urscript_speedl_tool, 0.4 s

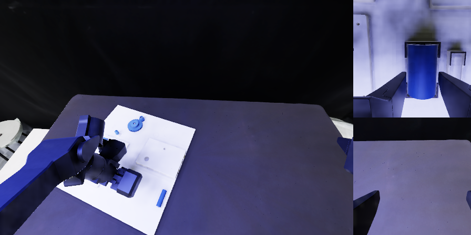R 360 270 147, 8 64 76, 99 0 -10, 86. L -190 491 158, 6 99 15, 93 0 -37, 31. Camera 543, -1 78 63, 100 2 0

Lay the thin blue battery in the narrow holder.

speedl(in_tool([0.000, 0.000, 0.000, 0.00, 0.00, 0.00]), a=5) # right
rq_move(0) # right
speedl(in_tool([0.004, 0.000, -0.022, 0.02, 0.00, 0.00]), a=5) # left
rq_move(171) # left
